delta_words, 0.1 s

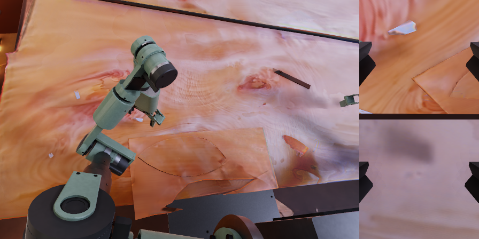R 715 721 445, -2 97 24, 100 -1 9, 75. L -84 709 352, -9 100 -2, 88 7 -48, 75. Camera 755, 6 89 44, 100 -6 0

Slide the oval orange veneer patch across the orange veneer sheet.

R right 0 L right 52 down 8 near 22 tipnear 3 cw 19 tipleft 4
